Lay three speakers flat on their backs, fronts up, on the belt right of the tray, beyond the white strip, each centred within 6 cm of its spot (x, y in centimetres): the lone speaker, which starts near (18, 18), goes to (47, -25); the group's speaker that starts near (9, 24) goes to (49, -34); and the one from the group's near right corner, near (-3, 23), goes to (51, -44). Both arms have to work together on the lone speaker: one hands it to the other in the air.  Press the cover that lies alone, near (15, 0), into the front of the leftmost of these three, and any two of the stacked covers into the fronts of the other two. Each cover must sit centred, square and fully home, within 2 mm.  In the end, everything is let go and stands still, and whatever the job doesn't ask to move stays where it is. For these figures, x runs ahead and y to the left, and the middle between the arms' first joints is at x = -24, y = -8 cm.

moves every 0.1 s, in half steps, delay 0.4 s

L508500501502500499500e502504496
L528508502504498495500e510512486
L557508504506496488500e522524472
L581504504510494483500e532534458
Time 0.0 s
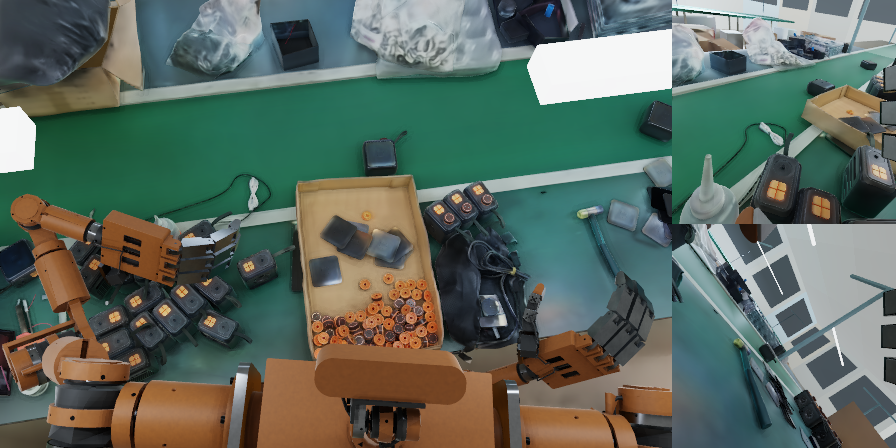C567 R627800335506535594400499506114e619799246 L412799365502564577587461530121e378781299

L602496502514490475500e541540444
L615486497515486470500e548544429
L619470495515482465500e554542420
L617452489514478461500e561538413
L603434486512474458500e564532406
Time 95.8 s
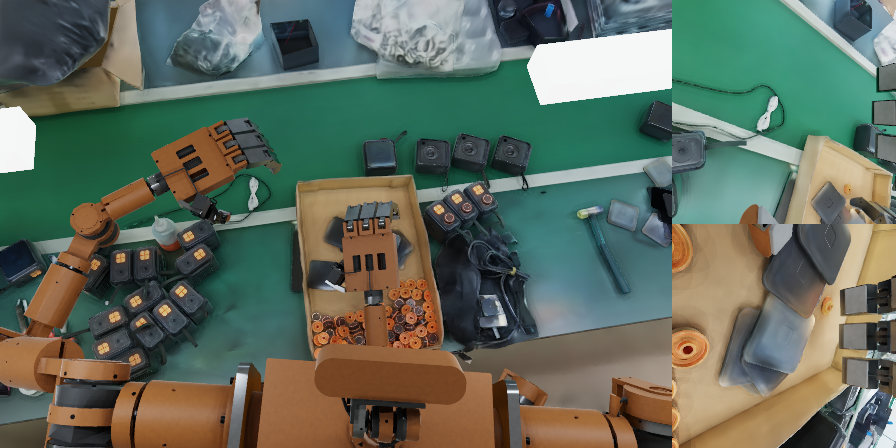C567 R518832374512597522428524435074e584793262 L442786386490599498519504598115e355766288

R499476498
R494478502494500502500
R489480508488498504500
R484480509486498505500
R486486508486500505500
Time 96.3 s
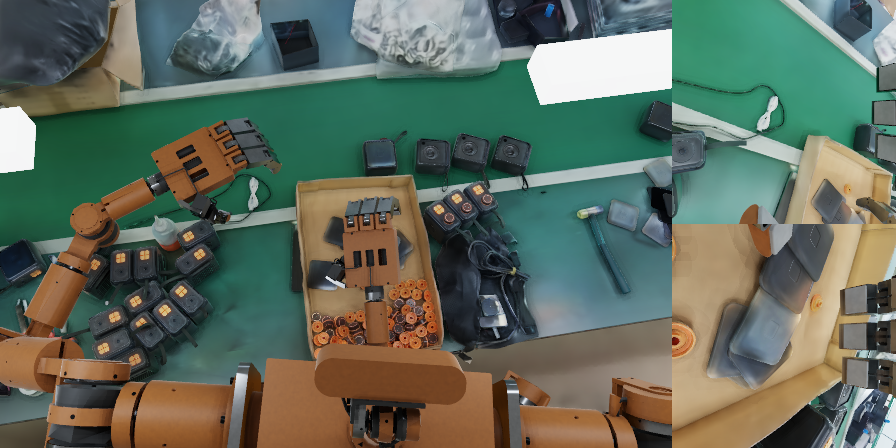C567 R518827375512597522428524435074e584793261 L442786386490599498519504598115e355766288

R487492506488500504500
R487494506490500502500
R487494506491500504500e499498516
R489494505491498504500e505502518
R489492505492498503500
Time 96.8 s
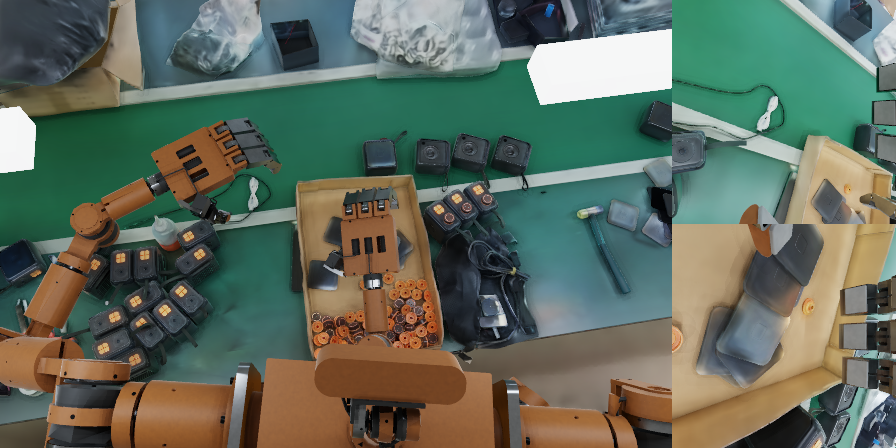C567 R516823377510599512427516433074e582792259 L442786386490599498519504598115e355766288

R491496504494500502500
R495498503494500502500
R494496502e507502517
R495498503497500502500e513504522
R496498505497500502500
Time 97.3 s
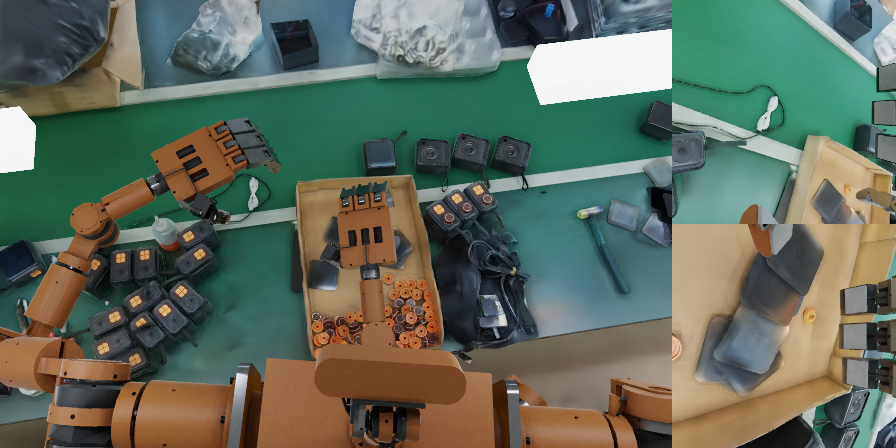C567 R514822378508600504427509432074e580791260 L442786386490599498519504598115e355766288

R497498502496500501500
R497498502
R494498502497500502500e509502520
R496498501496500501500e514504527
R495496503496500501500
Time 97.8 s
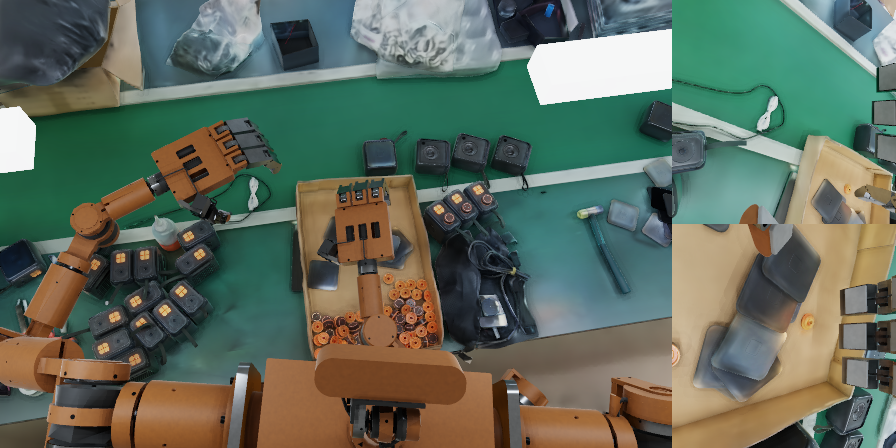C567 R512821379507600500427505431074e580791263 L442786386490599498519504598115e355766288

R497498502497500502500
R497498502497500502500
R497498502e509500520
R495498503496500501500e514502527
R498498504
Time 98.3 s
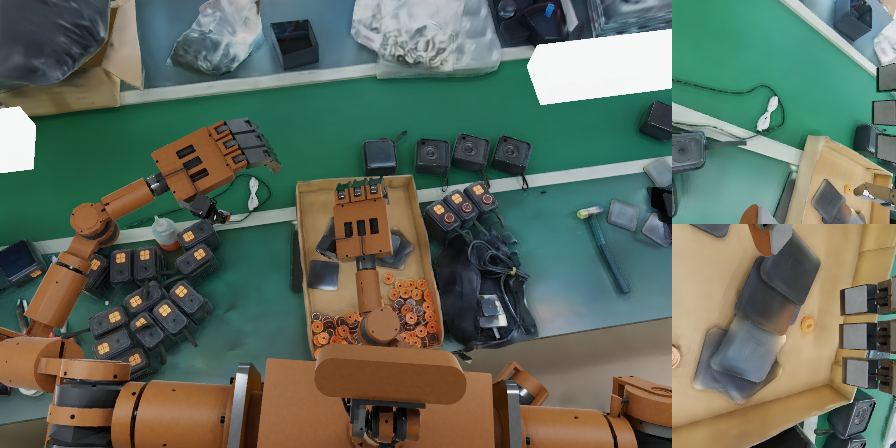C567 R511821379506600497427502431074e580791267 L442786386490599498519504598115e355766288

R497496502497500502500
hold
Re514502520
Re515502521
hold
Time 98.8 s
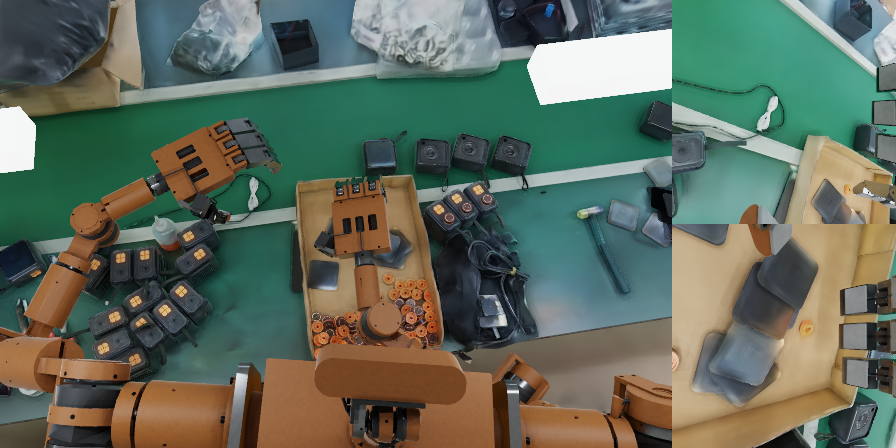C567 R510820380505600494428499431074e581790270 L442786386490599498519504598115e355766288

hold
hold
hold
hold
hold
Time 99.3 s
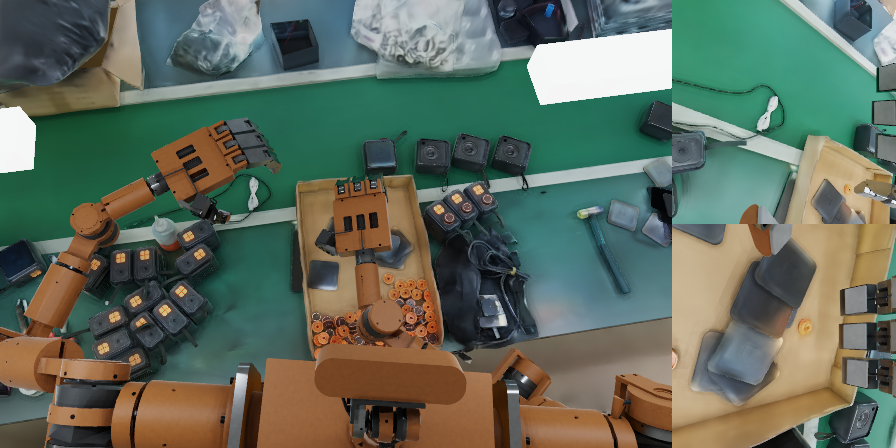C567 R510819380504600493427499431074e582790272 L442786386490599498519504598115e355766288

hold
hold
R496510501
R494518502
R494522502
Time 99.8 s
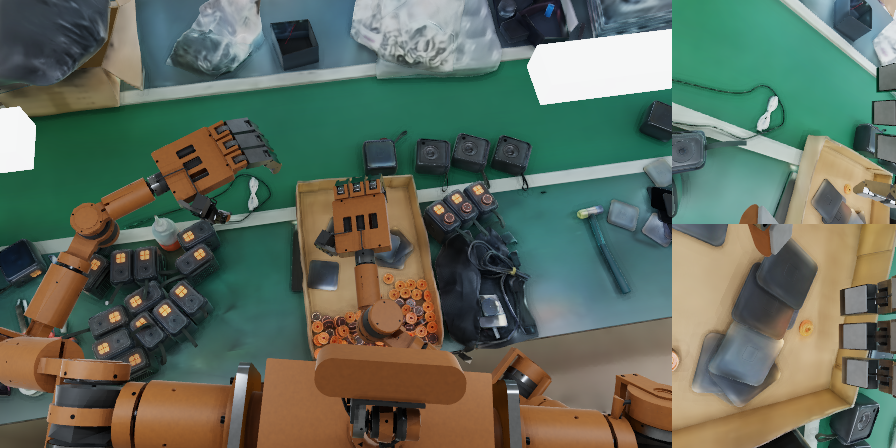C567 R510819380504600493428498431074e582790273 L442786386490599498519504598115e355766288

R494524502500504500500
R494526502e495492521
R494526502e498494521
R495526503
R497524502499502498500
R498520501
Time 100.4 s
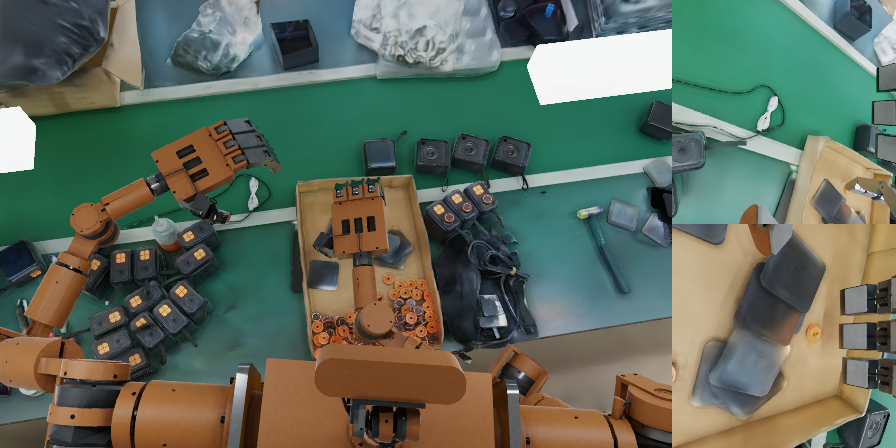C567 R509825380504600493426498432074e581790274 L442786386490599498519504598115e355766288

R498518501
R500514500
R500510500
R500512500
R500512500
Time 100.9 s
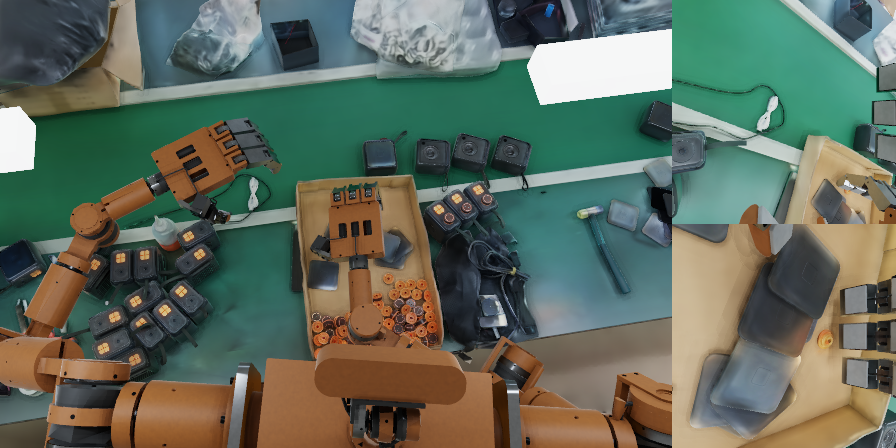C567 R507831381504600492426498433074e580788277 L442786386490599498519504598115e355766288

R500508503502500499500
R499506506503496498494
R497504507503494498494
R498502504503496500494e499502491
R500502503502496499493e496502488
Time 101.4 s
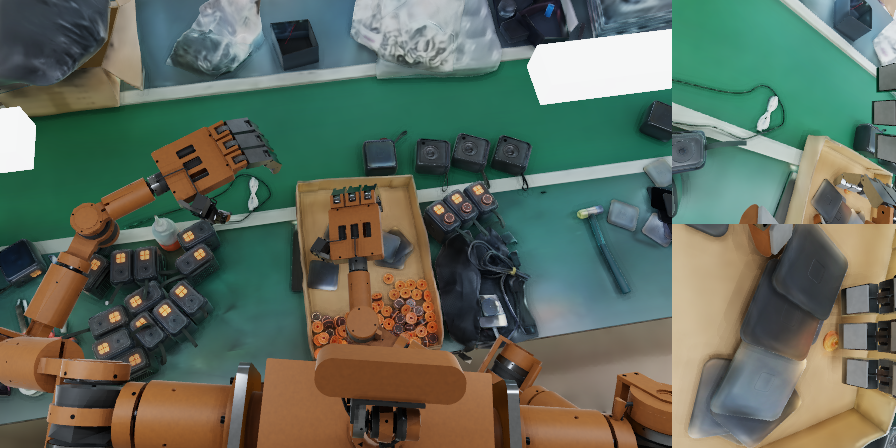C567 R507834381504600493426498433074e580788277 L442786386490599498519504598115e355766288

hold
hold
hold
hold
hold
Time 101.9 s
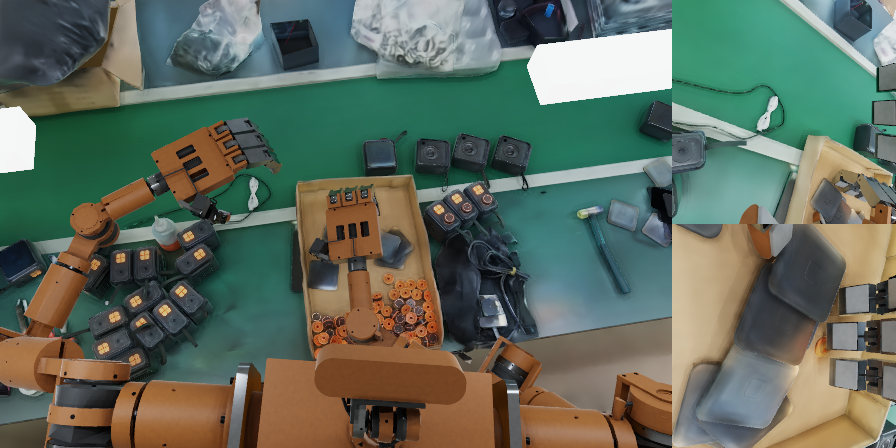C567 R506834382505600496428501430060e580788277 L442786386490599498519504598115e355766288

R500498500
hold
R500494500
R500488500
R500482500
R500478500
R497480500501500502494
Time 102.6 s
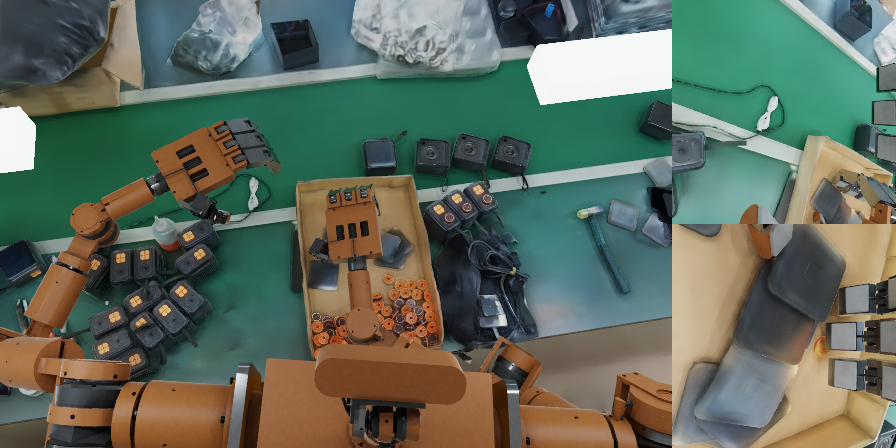C567 R506834382506600496429501430059e580788277 L442786386490599498519504598115e355766288

R497482500501500502494
R500488500
R500494500
hold
hold
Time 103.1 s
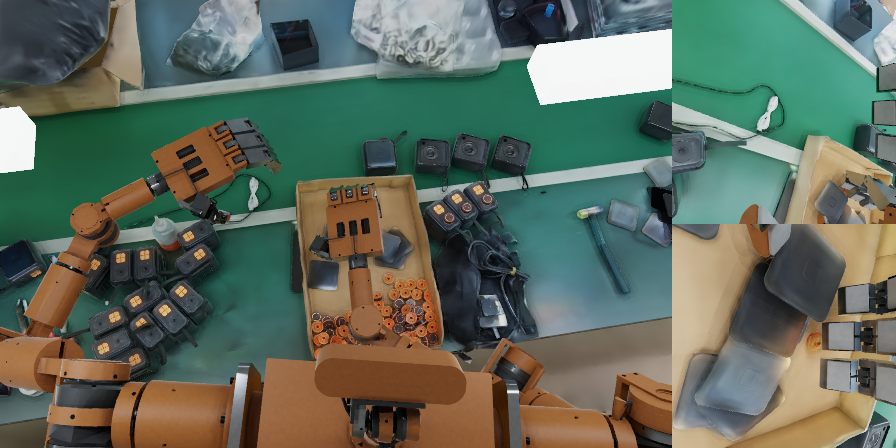C567 R507830382506600496428501430053e580789276 L442786386490599498519504598115e355766288

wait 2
R519490521500504503500e508500511
R569462571502512506500e536502541
R622420622506518513500e569502571
R644386639510520518500e586494584
R635382623511516516500e584488578
R590412579510510510500e557488550
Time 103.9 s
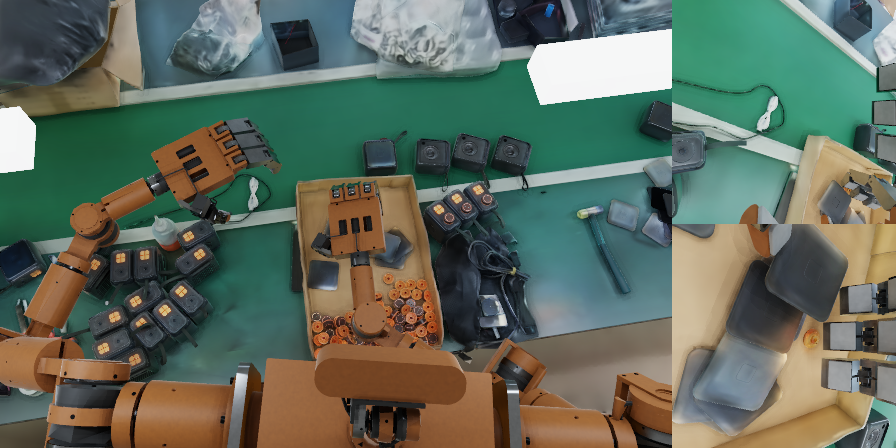C567 R510827385504600495427500431053e583789278 L442786386490599498519504598115e355766288

R537460532503504505500e522494521
R506492505
hold
hold
hold
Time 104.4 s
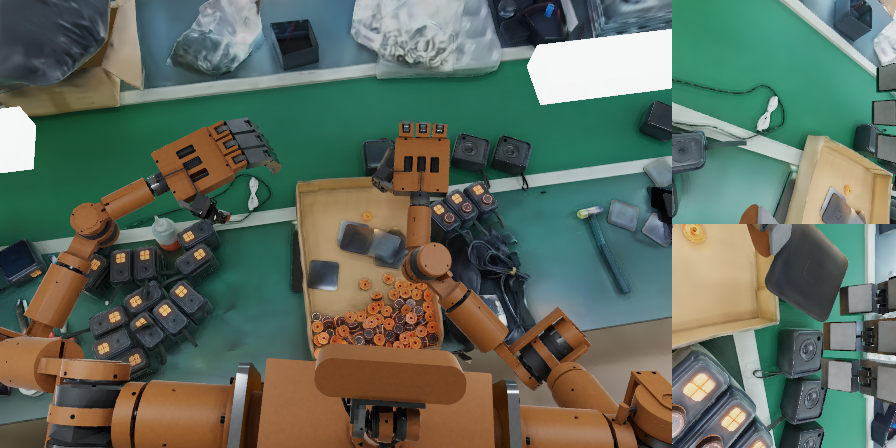C567 R540803414493600504418497443053e600787294 L442786386490599498519504598115e355766288

R506506505e508500504
R529524524497494495500e531496517
R562546542493490490500e562492530
R600558559490490490500e589484540
R633558571489490491500e608474542
R668548575487492492500e622464541
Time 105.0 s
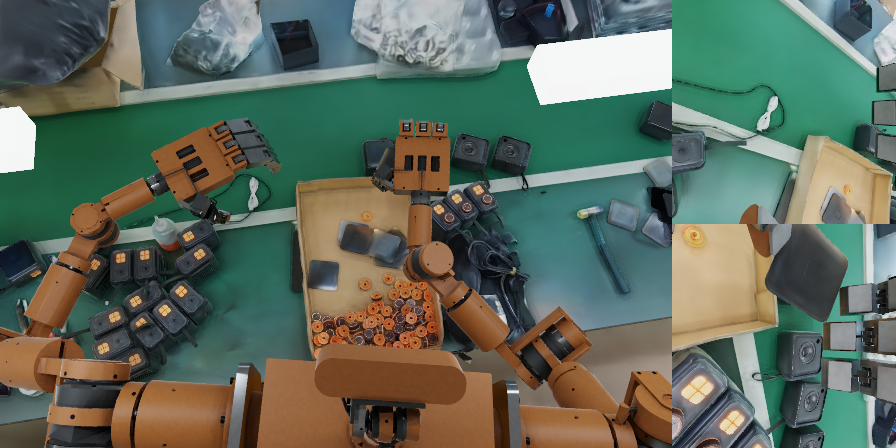C567 R540803414492600503420496441053e603787296 L442786386490599498519504598115e355766288

R688528573488496496500e627454535
R694506564490498502500e624450523
R688484552495502506500e613450511
R667470539499504508500e596452504
R632468527500504507500e572462498
